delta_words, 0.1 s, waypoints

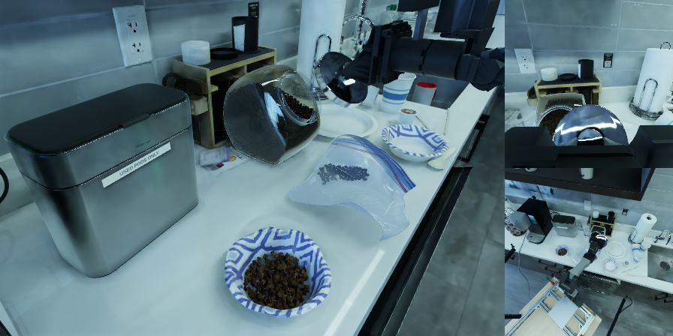R 204 185 645, -66 7 75, 75 -2 66, 37. Camera 395, 0 54 84, 100 0 0

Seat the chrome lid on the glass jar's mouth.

R left 32 down 8 near 5 tipaway 5 ccw 4 tipleft 5 close 37
